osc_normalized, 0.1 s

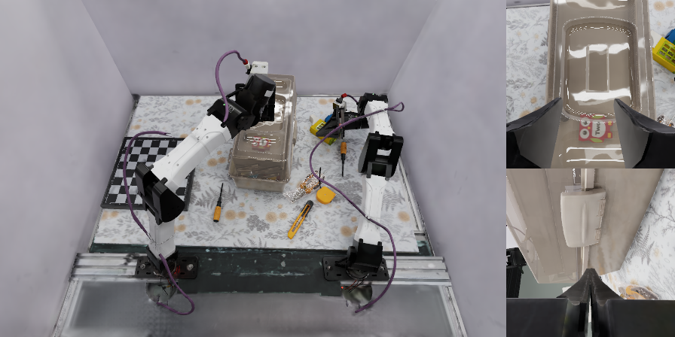R 462 -218 122, 9 97 -24, 2 -24 -97, 0. L 417 6 296, 85 -11 -52, -11 -99 4, 58. Camera -190 -3 947, 52 3 -86, 1 -100 -2

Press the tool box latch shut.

[0.000, 0.000, 0.000, 0.000, 0.000, 0.000, 1.00, 0.003, -0.001, 0.002, 0.000, 0.000, 0.000, -0.27]
